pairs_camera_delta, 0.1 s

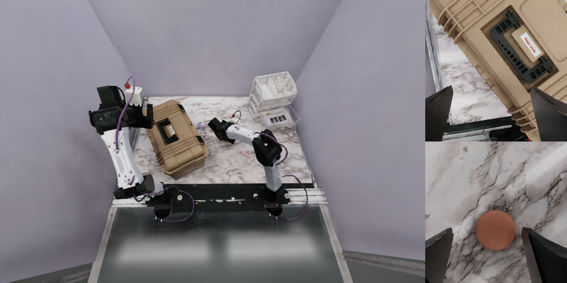R 104 -45 1063, 37 -20 91, 82 53 -22, 77. L -310 -94 719, 10 -26 96, 99 14 -7, 86. Camera 953, 1 -49 -87

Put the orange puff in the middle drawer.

R: position x=+2 y=+7 z=+1 rotation rx=+1.0 ry=+3.1 rz=-1.7 | L: position x=+0 y=+0 z=+0 rotation rx=-0.1 ry=+0.0 rz=+0.0 grip=+1
